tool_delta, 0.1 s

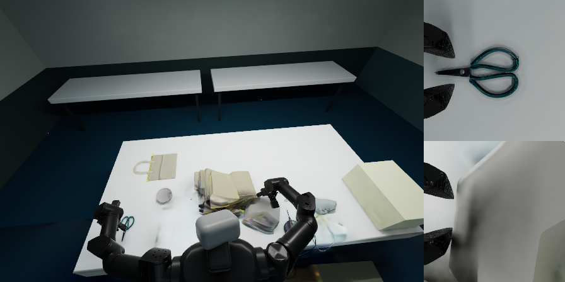R 377 1317 592, -5 97 23, -98 0 -20, 46. L -694 1288 331, 0 100 -5, 100 1 2, 42. Camera 1349, -2 73 68, 100 3 0

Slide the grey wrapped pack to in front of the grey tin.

R500487502504500516517 L500500500500500500501
